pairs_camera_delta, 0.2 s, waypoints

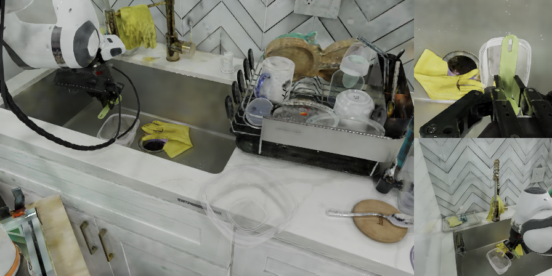R -295 -101 1020, 3 63 77, -96 -19 19, 18. Camera 562, 0 -77 -64

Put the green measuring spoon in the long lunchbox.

position x=-11 y=+1 z=+43 rotation rx=+0.8 ry=+0.1 rz=-0.8 grip=-18
